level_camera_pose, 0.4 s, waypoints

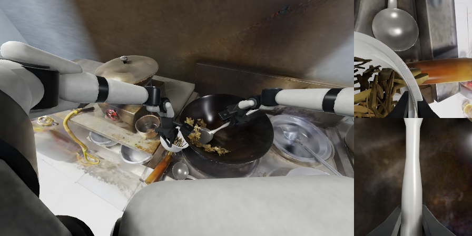R 258 534 453, -23 97 7, -38 -15 91, 15. L -44 502 313, 5 90 -44, -51 -35 -78, 6. Base. Camera 678, -2 73 68, 100 3 0
R564634363477597507462485591015 L489625328505590456449465422006 B500500500

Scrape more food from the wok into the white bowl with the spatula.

R565634363477597506462485591000 L489625329505590456449465422000
